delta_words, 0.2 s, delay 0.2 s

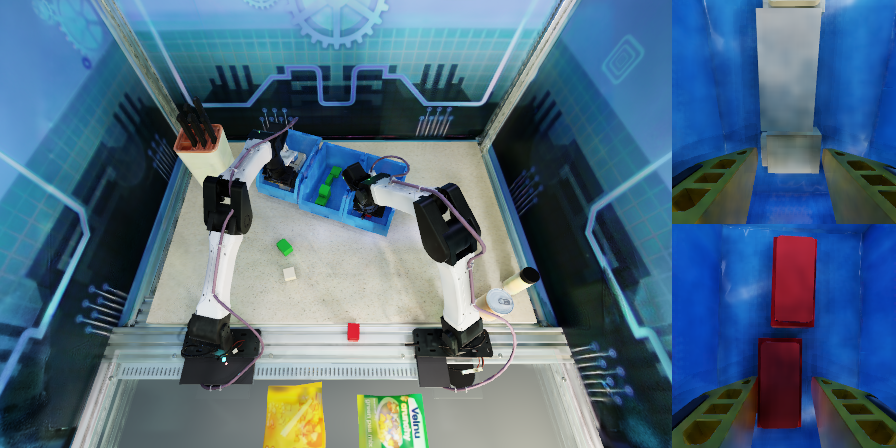R 115 824 538, 17 90 41, 94 -2 -33, 43. L -185 823 641, 7 98 17, 94 0 -35, 49. Camera 847, 0 87 50, 100 0 0

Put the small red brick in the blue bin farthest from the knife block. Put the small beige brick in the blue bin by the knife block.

R left 21 up 92 near 77 tipaway 2 tipleft 1 close 1 L left 7 up 88 near 61 tipaway 1 close 1
